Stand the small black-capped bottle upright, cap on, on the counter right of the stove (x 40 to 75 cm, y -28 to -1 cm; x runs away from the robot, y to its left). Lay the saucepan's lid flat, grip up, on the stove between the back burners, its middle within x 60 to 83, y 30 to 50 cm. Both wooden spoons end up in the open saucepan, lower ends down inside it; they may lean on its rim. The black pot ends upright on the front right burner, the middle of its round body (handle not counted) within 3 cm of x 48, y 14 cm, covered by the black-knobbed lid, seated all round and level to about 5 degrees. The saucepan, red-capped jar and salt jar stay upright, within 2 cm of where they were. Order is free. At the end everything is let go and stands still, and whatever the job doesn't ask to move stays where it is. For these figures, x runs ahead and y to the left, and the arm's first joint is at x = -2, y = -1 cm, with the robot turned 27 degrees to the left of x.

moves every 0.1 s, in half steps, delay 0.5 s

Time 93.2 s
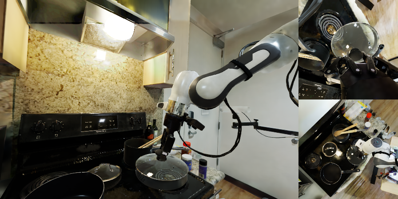C500 R515555370473596499496498400053e636450330

R510474503
R507484499
R503496499
R501506498
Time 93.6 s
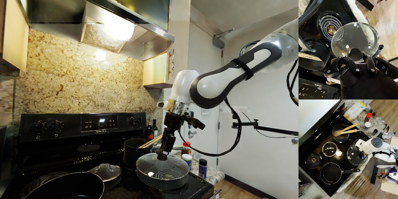C500 R516554370474597500496499400053e638450329

R500510500
R498510499
R498508499
R497506501
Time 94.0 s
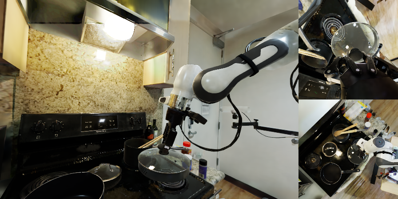C500 R517549370474596502494500400053e640450329

R495506502
R495504502
R495502502
R495500502
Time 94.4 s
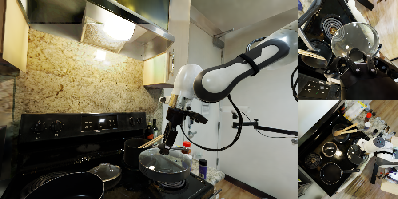C500 R518550370474597502494500400053e641450329

R495498502
R495498502
R495498502
R497498501
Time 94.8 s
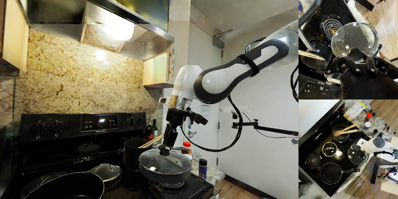C500 R518551370475597502494500400053e640450329

R497500501
hold
hold
R478498489
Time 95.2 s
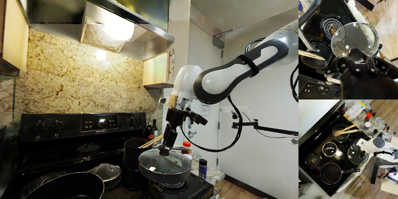C500 R518551370474597502494500400053e640450329

R457496479
R431494468503500499490
R411494458
R402496454503504499490
R423500466
R424502469
R421500470501504498490
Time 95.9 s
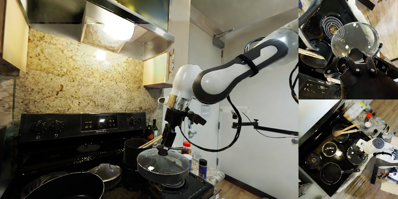C500 R514550369474597503495502400053e637450328

R412498466503504499490
R426498470
R423500466
R420500467504502497490
